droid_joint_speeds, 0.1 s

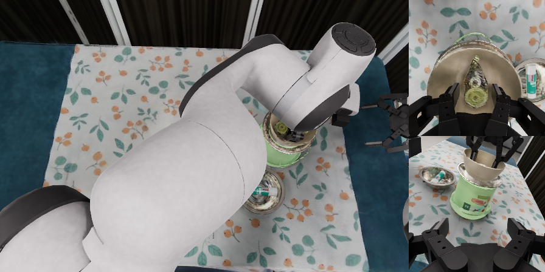R joints -13 49 -30 -85 64 74 148, 568 -424 152, 2 89 -46, 95 13 30, 85. L joints -33 40 -10 -80 7 119 10, 553 -222 165, 0 0 -100, -99 16 0, 48. Camera 257 -8 834, 36 0 -93, 4 -100 1

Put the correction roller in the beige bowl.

[0.00, 0.00, 0.00, 0.00, 0.00, 0.00, 0.00, 0.00, 0.01, -0.13, -0.02, 0.10, -0.02, -0.23, 0.01, 0.44]
